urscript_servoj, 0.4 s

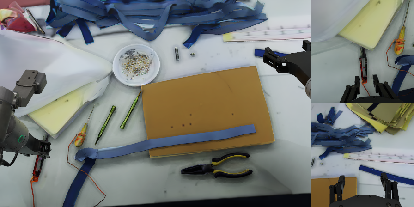R joints -9 20 -1 -124 28 61 -12, 466 -245 165, 80 7 -60, 10 -99 2, 72. L joints -80 67 108 -108 -135 49 51, 322 286 54, 0 1 -100, -22 -98 -1, 27. Camera 120 49 856, 34 -3 -94, -8 -100 0
servoj([-0.1486, 0.3554, -0.0115, -2.1637, 0.4970, 1.0577, -0.2042]) # right
rq_move(0) # right
servoj([-1.4014, 1.1617, 1.8930, -1.8899, -2.3629, 0.8528, 0.8832]) # left
rq_move(159) # left

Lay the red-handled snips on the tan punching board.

servoj([-1.3986, 1.1715, 1.8942, -1.8908, -2.3541, 0.8556, 0.8746]) # left
rq_move(157) # left
